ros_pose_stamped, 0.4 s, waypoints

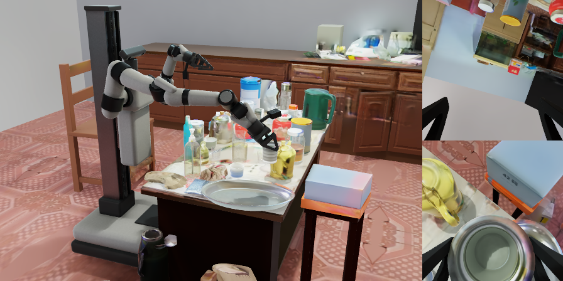R 693 -183 203, 53 41 -74, 62 -79 0, 73. L 274 255 404, 93 1 -36, -13 94 -31, 89. Camera 1005 -1714 786, -32 88 -34, 94 34 0
right_pose: {position: {x: 0.6933, y: -0.1829, z: 0.2028}, orientation: {x: -0.882, y: -0.304, z: -0.339, w: 0.116}}
right_gripper: {position: 0.0728}
left_pose: {position: {x: 0.2738, y: 0.2553, z: 0.4039}, orientation: {x: -0.144, y: 0.811, z: -0.094, w: 0.559}}
left_gripper: {position: 0.0892}

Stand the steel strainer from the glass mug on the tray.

right_pose: {position: {x: 0.7029, y: -0.2590, z: 0.1301}, orientation: {x: -0.920, y: -0.177, z: -0.344, w: 0.068}}
right_gripper: {position: 0.0660}
left_gripper: {position: 0.0889}
